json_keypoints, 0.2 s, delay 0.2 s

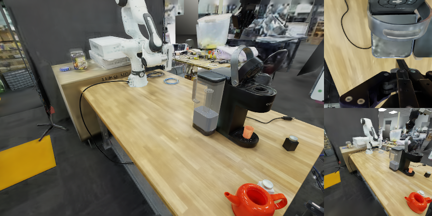R 681 33 464, 17 2 -98, -9 100 0, 0. Camera 165 645 536, 78 -37 -50, -44 -90 -2
{"arm": {"points": [660.0, 31.4, 582.0, 681.8, 23.4, 463.9, 680.0, 43.6, 463.9]}}

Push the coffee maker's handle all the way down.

{"arm": {"points": [663.1, 34.9, 580.3, 685.1, 27.0, 462.1, 683.3, 47.0, 462.2]}}
